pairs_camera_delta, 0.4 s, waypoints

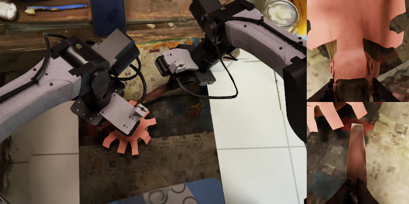R 46 -40 867, -59 54 60, -44 -84 33, 9. L -109 18 810, 1 32 95, -54 80 -26, 39. Camera 860, -2 -31 -95

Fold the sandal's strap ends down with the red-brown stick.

R: position x=-7 y=-10 z=-28 rotation rx=-0.3 ry=-3.9 rz=+1.4 grip=-9 | L: position x=+0 y=+0 z=+0 rotation rx=+0.0 ry=+0.0 rz=-0.1 grip=-39
